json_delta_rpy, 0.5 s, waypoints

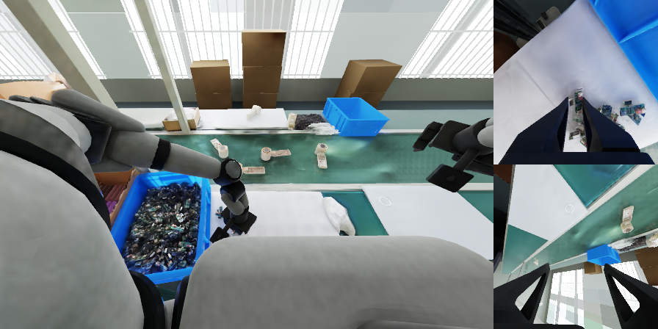R 337 -429 298, 42 -41 -81, 71 71 0, 89. L 263 95 12, -13 10 -99, 56 83 0, 22. Base. Camera 64 61 553, 69 0 -72, 0 -100 0

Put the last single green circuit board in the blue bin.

{"left": {"position": {"x": 3.5, "y": 2.8, "z": 61.3}, "rotation": {"roll": -0.6, "pitch": 0.3, "yaw": 5.7}, "grip": 0.18}}
